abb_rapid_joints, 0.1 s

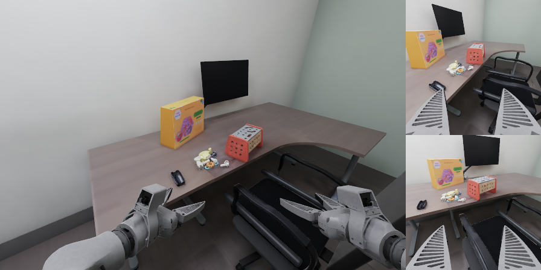R joints -92 -5 35 -163 18 -60 26, 424 -301 209, 88 15 -45, 17 -99 0, 119. L joints 88 15 0 -163 -6 56 -16, 434 81 209, 81 -43 -40, -47 -88 0, 119. Base. Head 0 27. Camera 41 24 650, 89 0 -46, 0 -100 0
T_ROB_R: MoveAbsJ [-91.6,-4.8,35.3,-163.5,18.2,-60.1,26.1], vmax, fine, tool0;
T_ROB_R: g_MoveTo 119.0;
T_ROB_L: MoveAbsJ [87.9,14.8,0.3,-163.3,-6.1,56.3,-16.3], vmax, fine, tool0;
T_ROB_L: g_MoveTo 118.5;
Set_base [0.0,0.0,0.0];
Set_head [0.0,27.1];

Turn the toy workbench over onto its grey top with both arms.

T_ROB_R: g_MoveTo 118.8;
Set_base [9.4,2.7,0.0];
